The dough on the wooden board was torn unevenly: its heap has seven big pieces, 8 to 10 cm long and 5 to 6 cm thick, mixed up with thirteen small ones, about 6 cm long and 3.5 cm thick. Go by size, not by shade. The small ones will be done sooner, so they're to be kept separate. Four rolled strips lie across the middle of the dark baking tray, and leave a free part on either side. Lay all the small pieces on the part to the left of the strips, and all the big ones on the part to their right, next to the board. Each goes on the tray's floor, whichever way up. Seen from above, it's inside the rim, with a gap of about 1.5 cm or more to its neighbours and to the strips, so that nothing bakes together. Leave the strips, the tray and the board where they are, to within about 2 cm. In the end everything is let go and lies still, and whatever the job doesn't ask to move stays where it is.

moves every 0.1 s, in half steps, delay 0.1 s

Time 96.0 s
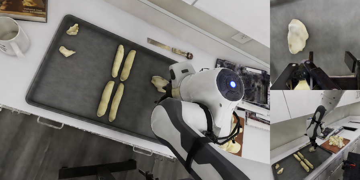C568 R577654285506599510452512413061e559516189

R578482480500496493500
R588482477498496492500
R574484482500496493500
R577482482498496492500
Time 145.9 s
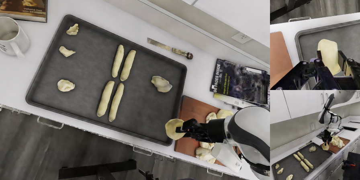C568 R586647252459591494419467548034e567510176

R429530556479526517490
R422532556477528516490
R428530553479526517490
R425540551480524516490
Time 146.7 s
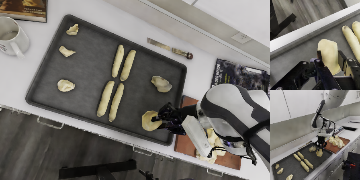C568 R565655260448584486435471571034e565516188

R455550525494510508490
R467540524497510505490
R476538525499508504490
R481536526501506503490
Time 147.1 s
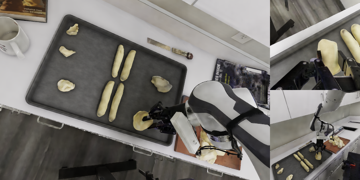C568 R559659260445582484437473573034e565518192

R482536524502506501490
R482536524503506502490
R482536524503506502490
R483536522503504502490
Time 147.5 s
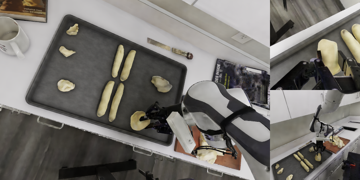C568 R557662260445582484438473574034e565520194

R484536521
R485532519
R488528521
R491524521504504501490
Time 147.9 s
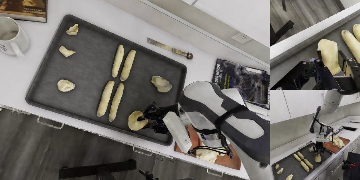C568 R556664260445582483438473574034e565520195

R493520522504504501490
R494520520504504501490
R492518519503504502515
R494518516503502502515
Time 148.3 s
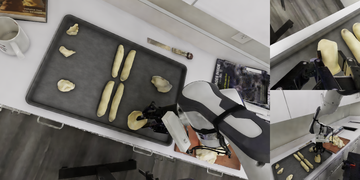C568 R556665261445582485439473574034e564521196

R497514512503500502515
R501508510503500502509
R504504505
R504502501
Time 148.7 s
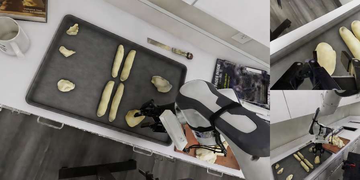C568 R555666263444582486440472575049e565522197

R500500500
R500500500
hold
hold
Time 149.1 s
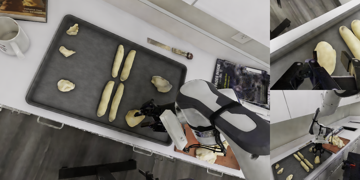C568 R555667263444582486440471574049e565522198

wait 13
R507488500
R515478503
R533454505
R548432508498500499500
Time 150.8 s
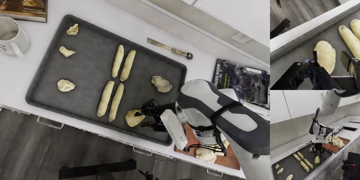C568 R556666264444582488440470575049e565522197

R568424499494504494500
R584426493491508489500
R585434487488512485500
R589448482488514482519
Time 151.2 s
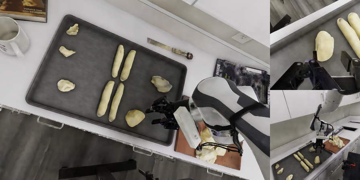C568 R568658266447584490441472576049e567520193

R590460481486518481519
R592470477486520478517
R567476482487516484507
R569480483488518482500
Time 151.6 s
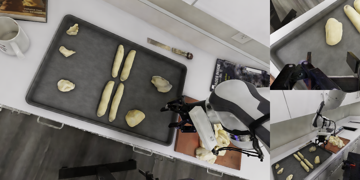C568 R581654264454588491446480582068e568518190

R578482484488520478500
R592484484488522475500
R572484486490518479500
R574484487492518480500
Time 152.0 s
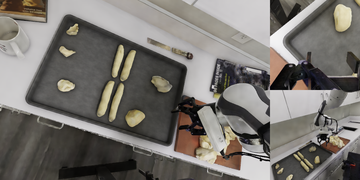C568 R592654263461592491452488587068e569517189

R580484488491520477500
R593482487492524476500
R573482488493520478500
R574484487494520479500
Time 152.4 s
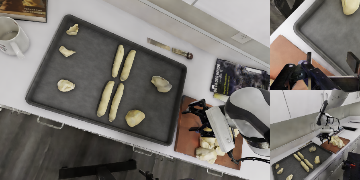C568 R604653261469595493459494591068e570517189

R578484487494522477500
R591484486495524475500
R571484487494520479500
R573484488496520481500
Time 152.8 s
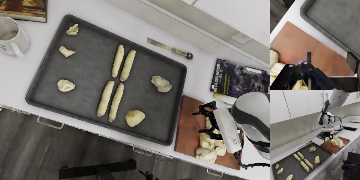C568 R615653260477597494468498595068e571517188

R579484490494522479500
R592484489495526475500
R573486491496520481500
R576490490496520481500
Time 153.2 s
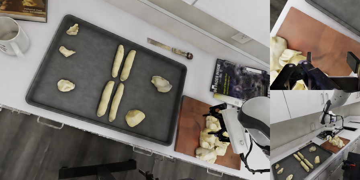C568 R627651258486599496477500597068e572517188

R583492490497522479500
R598494490497526476500
R577496493496520481500
R579496493496520481500
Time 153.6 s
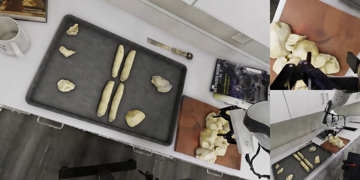C568 R638651257494600498487501599068e573517188

R585494494497522479500
R598494493499526476500
R578494494498520482500
R579494493499522480500
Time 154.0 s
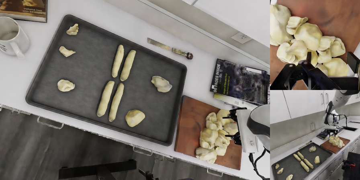C568 R650650256503600500497500600068e574519190

R585494494499522480500
R591492493500524478500
R578494494501520481500
R570494496499518483500
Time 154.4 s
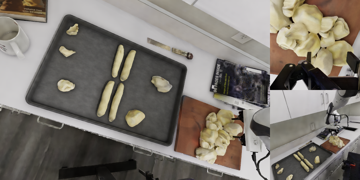C568 R661650254511599502507498600068e575521192

R560494497500516486500
R553492499499514487500
R547492498499512487500
R542492499499510490500
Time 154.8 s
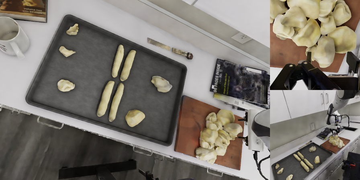C568 R667650254516599502513496599068e576522194

R536494500498510492500
R533494501498508492500
R533492501498508492500
R533492501498508492500
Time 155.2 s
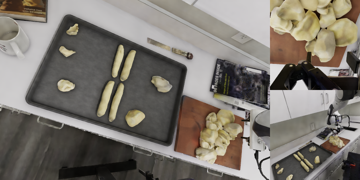C568 R671650253519598502515495599068e577523194

R528492502500508493500
R522494500499506494500
R516494501498506496500
R513494502498504496500
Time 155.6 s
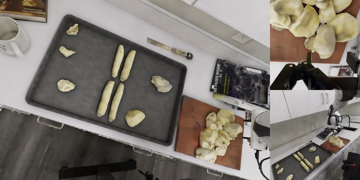C568 R673650253520598502517494598068e578524195

R512492503
R511492502
R509494501
R504496501
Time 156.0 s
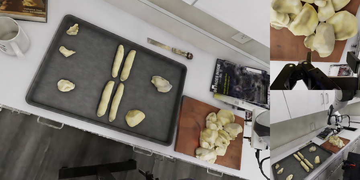C568 R674649253521598502518494598068e578524195

hold
hold
hold
hold
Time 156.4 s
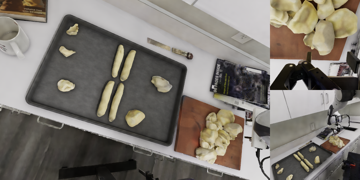C568 R675649254522597501518494598068e578524196

hold
hold
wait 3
R504508498499500512500
R510518499499500523500
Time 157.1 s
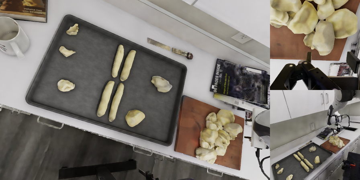C568 R674649253521598500519495598068e578525196

R519538503499500526500
R526560508502498526500
R524574511503496517500
R519584515505496511500
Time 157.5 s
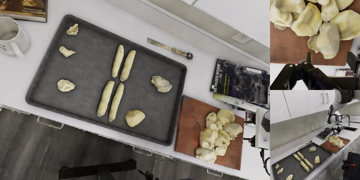C568 R676654251510599498521500598068e583528198

R509576518506494506500
R508564520505494503500
R511546519507494500500
R514532519507496500500
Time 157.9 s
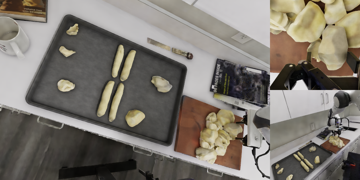C568 R676665251508600496521502598068e587534201

R512518518509496501500
R512510515510496499500
R510506514510496499500
R507504514510496499500
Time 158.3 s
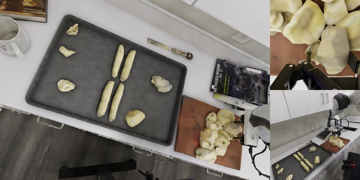C568 R677666252508600496521502598068e587536203

R507504514509496501500
R507504514509496501500
R508504510507496500460
R506504506504498501460
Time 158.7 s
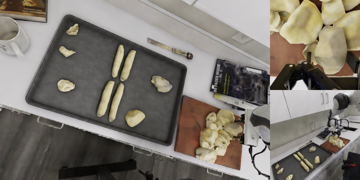C568 R678667253508600499520499598066e588536202

R502502504503498499460
R501502503500500500460
R498502499500500500460
R498502499500500500460
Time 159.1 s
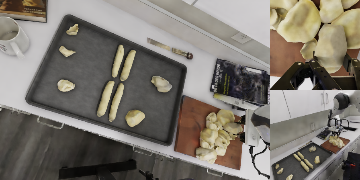C568 R678667254508600500519498598048e589536202

R498502499500500500460
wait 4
R498492499
R496482499
R496462499
R494440498
R489408498
R486382496
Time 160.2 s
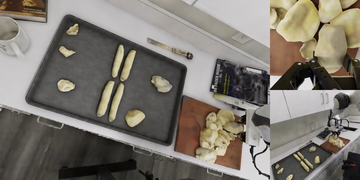C568 R679664255509600502519497598047e588534201

R479368488
R474362485
R473396480495504504490
R475432476495506504490
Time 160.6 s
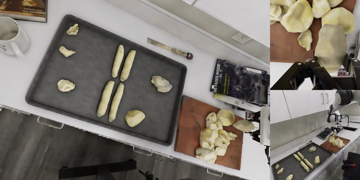C568 R679648257509600503516495599047e585529197

R476464475493506503490
R480482472492506502490
R481486475492506502490
R484482477493506500490
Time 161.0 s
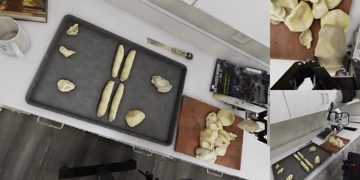C568 R678646255508600502517496598047e583526195

R485480483494506501490
R488482489
R493488493
R498494496
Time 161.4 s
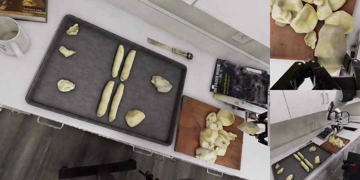C568 R676643254508600500519499598047e582525194

hold
R502504501
R502504504
R502504504
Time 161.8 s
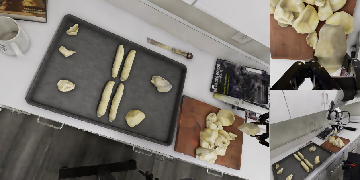C568 R675643253507600500520499598047e582524193

R502504504
R502504504
R502504504
R503502502
R503504502
R503504502
R503502502
R505502503
R505502503
R505500503
R504500505
R504498505
R504498505
R505500503
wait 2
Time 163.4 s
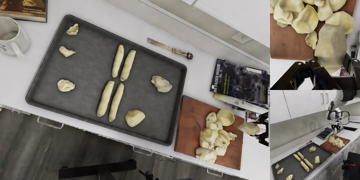C568 R676643253508600500519499598047e582525194

hold
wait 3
R473504508498498499490
R445508518493496496490
R430510523492496494490
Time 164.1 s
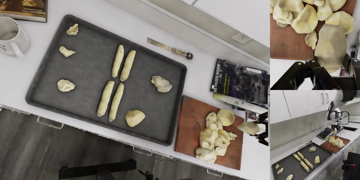C568 R675644254508600499519500598047e581525195

R411514522493494493490
R401514518495494489490
R398512509495494489490
R415502498497496491490
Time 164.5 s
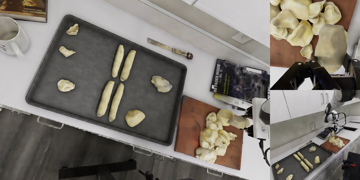C568 R663648261513599495516503599047e576524196

R412498495498496492490
R411498493498496492490
R402500495498494492490
R415500494497496493490
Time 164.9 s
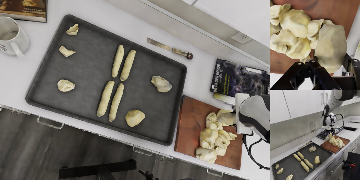C568 R651649264518598493513504599047e570523197

R413502497494496494490
R412502502492496494490
R407504506489496495490
R421502500489496495490
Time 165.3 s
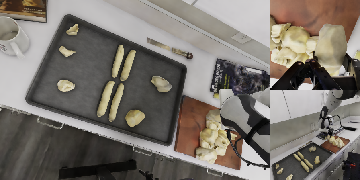C568 R639651268521597491511507599047e564522197

R419502499486496496490
R420504497483498496490
R415508501482498495490
R432506501483498496490
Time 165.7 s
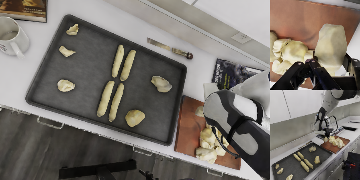C568 R626652271523596486509512599047e559522198

R432508508480498494490
R432508512476498493490
R423510521473498494490
R436508520477498494490
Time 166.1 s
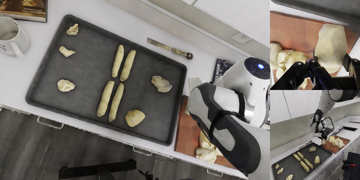C568 R615654273524594478508521597047e553524201

R437510523474498495490
R434510523472498496490
R426510528469498496490
R440508525473500497490
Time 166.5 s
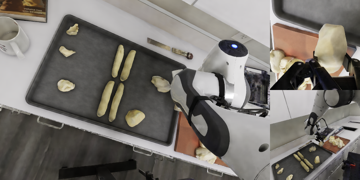C568 R604655277526591467506532594047e549529206

R436516524473500497490
R431524521473500497490
R427528519475500498490
R441542509479500498490
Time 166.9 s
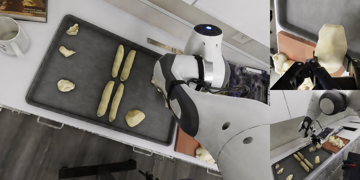C568 R595658281528586457506543590047e545537212

R459548497484500499490
R476548486487500498490
R486530486490502501490
R492520483493504500490
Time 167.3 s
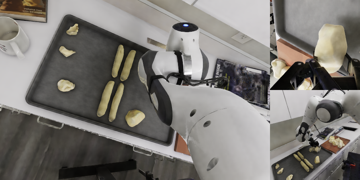C568 R590667281530583453505548588047e543543216

R494514484
R497512483
R498512482
R498512482
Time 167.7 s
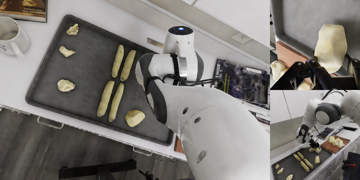C568 R590669280530582451506549587047e543545217

R501514481
R501514481
R501514481
R498510484
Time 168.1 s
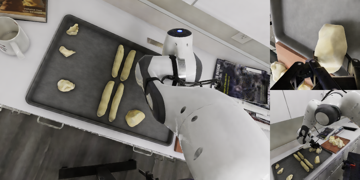C568 R591671279531581451506550586047e543546218

R496506485
R494502487
R493502488
R493500488501502503515
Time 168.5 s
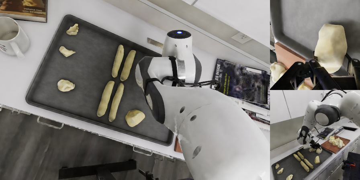C568 R592672278531581450506550586047e543546218

R493500488501502503515
R495500489501500503515
R495498489501500503509
R497496491
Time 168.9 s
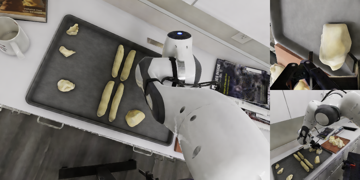C568 R591673277529582450507550586062e543546218

R496494495
R498492496
R498494499
hold
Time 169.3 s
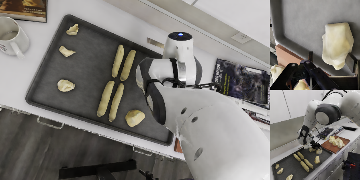C568 R591672277529582451507550587062e543545217

hold
hold
hold
hold
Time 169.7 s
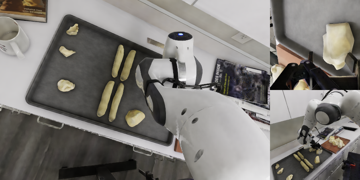C568 R591672277529582451506550587062e542545217

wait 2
R498492506
R494480513
R488458526
R482434538
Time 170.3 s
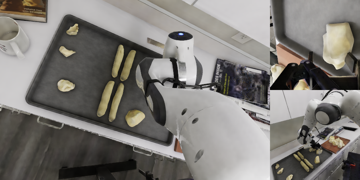C568 R590671278529582451506549587062e542544216

R515422524506498506500
R552418508509494511500
R580438484510494514500
R593460466512494515500
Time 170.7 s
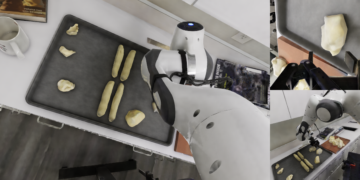C568 R595660281528585455502546589062e545540214

R592482456513492516500
R587492452514492514500
R581494453513490513500
R578492456513490513500
